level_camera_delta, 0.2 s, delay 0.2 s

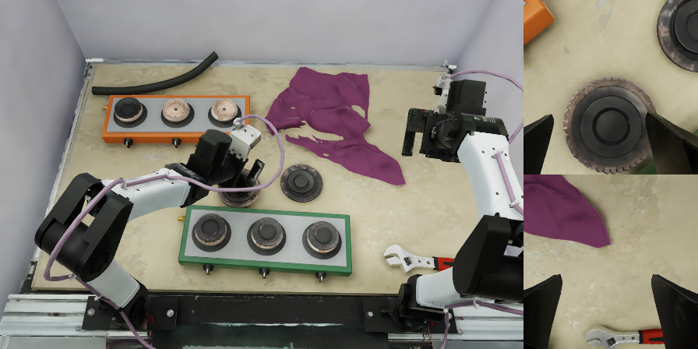R 389 799 510, 8 84 54, 99 0 -16, 87. L -44 892 507, 47 64 61, 79 1 -62, 87. Camera 962, 1 87 49, 100 -1 0

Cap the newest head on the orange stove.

R500500500500500500501 L499513491496499501501
